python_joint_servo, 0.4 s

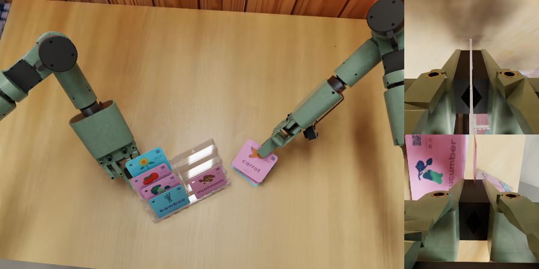R joints -47 96 103 -58 -129 -121 -26, 424 -66 68, -53 62 -58, -54 28 80, 0. L joints 38 73 -45 -66 -95 102 -78, 350 231 34, -61 -34 -72, 48 -88 1, 2. Camera 247 49 781, 28 4 -96, 3 -100 -3
right.servo_j([-0.823, 1.673, 1.802, -1.006, -2.256, -2.112, -0.462])
right.gripper.move(0.000)
left.servo_j([0.660, 1.267, -0.791, -1.148, -1.658, 1.788, -1.370])
left.gripper.move(0.002)

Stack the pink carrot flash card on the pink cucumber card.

right.servo_j([-0.882, 1.664, 1.857, -0.997, -2.230, -2.071, -0.388])
left.servo_j([0.653, 1.274, -0.790, -1.145, -1.658, 1.785, -1.379])
left.gripper.move(0.000)
